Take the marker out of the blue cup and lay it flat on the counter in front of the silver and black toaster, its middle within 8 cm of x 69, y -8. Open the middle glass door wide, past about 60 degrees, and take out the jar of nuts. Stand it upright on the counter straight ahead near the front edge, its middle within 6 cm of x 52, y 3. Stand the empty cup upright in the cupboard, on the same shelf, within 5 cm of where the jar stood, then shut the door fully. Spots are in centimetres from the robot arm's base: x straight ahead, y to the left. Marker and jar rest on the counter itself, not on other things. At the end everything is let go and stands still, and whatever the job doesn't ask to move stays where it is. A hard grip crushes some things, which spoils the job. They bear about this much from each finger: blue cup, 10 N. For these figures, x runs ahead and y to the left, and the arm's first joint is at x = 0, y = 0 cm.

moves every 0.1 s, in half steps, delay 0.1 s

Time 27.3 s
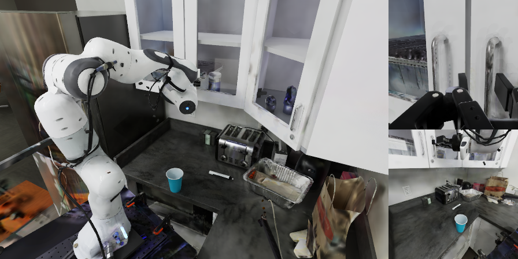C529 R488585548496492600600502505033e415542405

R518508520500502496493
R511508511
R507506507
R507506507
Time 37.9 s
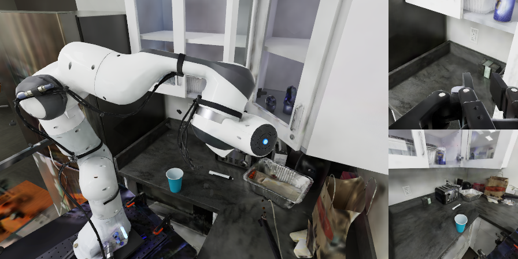C529 R513586430478530593597499523024e414544387

R406508560496518502500
R413510567496520502500
R427514576496520502500
R438518583496520504500
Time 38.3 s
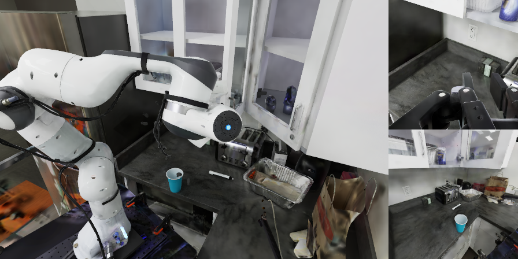C529 R501586439484533593599498517024e394547384

R455518589498518504540
R470516594503518506540
R484514594505518508540
R494516593505518508540
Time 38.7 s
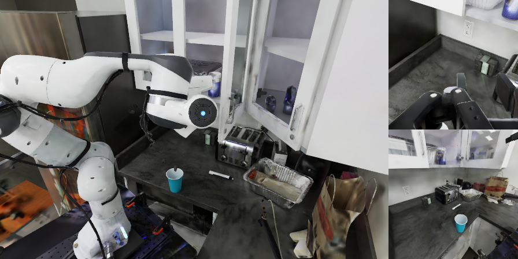C529 R494588452491537592599497511041e382552383

R500516593505518508538
R502514594505518508529
R502512594507516507519
R502512594507516507510
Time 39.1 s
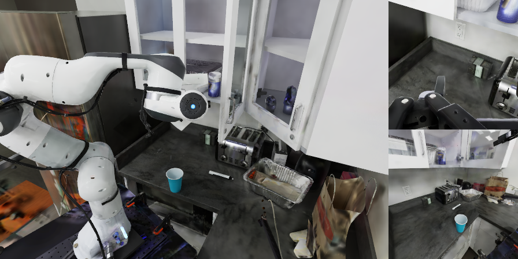C529 R494590466497537593600497505079e379553385

R502514592505516510500
R504514592505516510500
R506514592505516510500
R512516591505516510500
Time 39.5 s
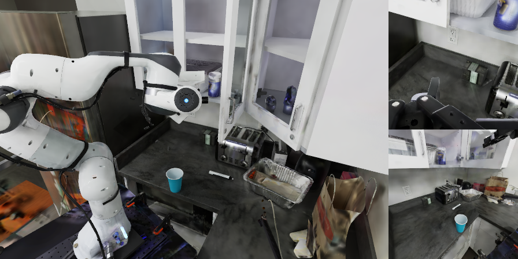C529 R494591481502537593600496499085e379552386

R518520593503516510500
R524524592503516510500
R530524593503518510500
R536520595503518510500
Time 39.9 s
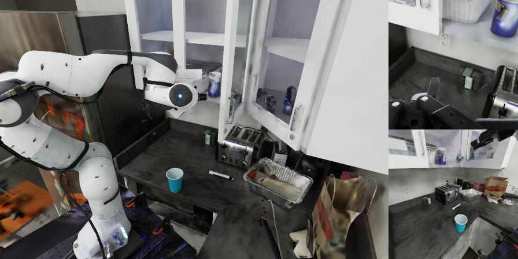C529 R495593494508537593600496493085e381551388

R544520594503518510500
R548520596503518510500
R554522595505518510500
R558524594505518508500
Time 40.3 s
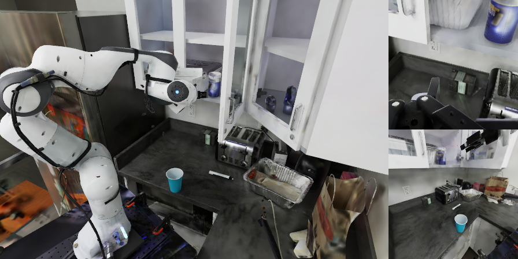C529 R498595507515537592599497485085e388548392

R562526594503518508500
R566528592503518508500
R570528591503518506500
R572528589503518506500
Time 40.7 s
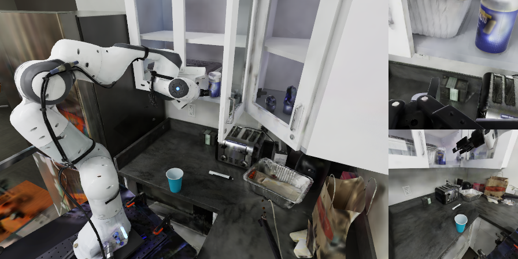C529 R504597519522537590597497477085e397544399

R557526568503514506500
R555526563503514508500
R552524555505514506500
R548522551505514506500
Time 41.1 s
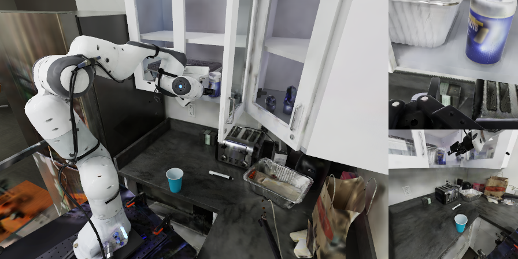C529 R511599529527537589596497471085e407543405

R541520542503512506500
R536522538503510506500
R534520533503510506500
R529520529503508506500
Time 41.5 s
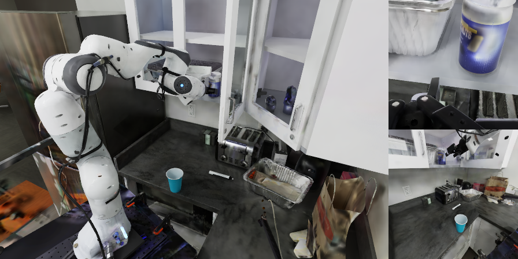C529 R515600534531537588595497468085e413543410

R527520525503508506500
R527520523503508506500
R526520521503508506500
R524520522503508506500
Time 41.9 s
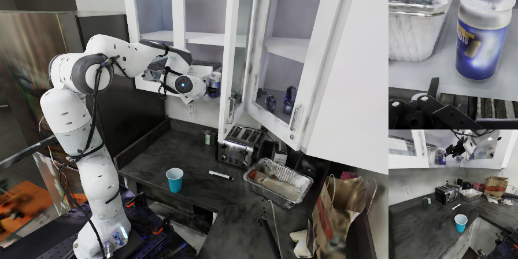C529 R517601537532537587594498466085e416543412

R522520518503508506500
R518520514503508506500
R515518508501506506500
R513518507501506506500
